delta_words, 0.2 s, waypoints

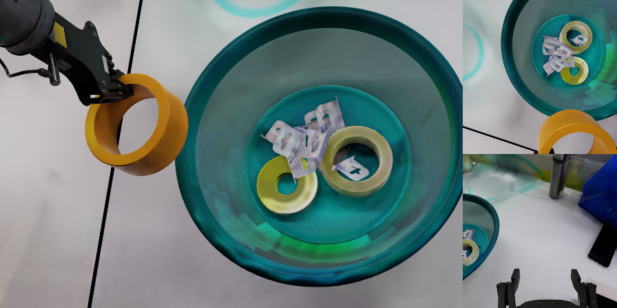R 251 473 167, -22 59 78, 96 -1 29, 70. L -274 500 272, 11 99 3, 27 0 -96, 12. Camera 724, -27 91 32, 96 28 0

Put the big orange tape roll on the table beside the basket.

L left 30 down 21 tipright 2 close 12
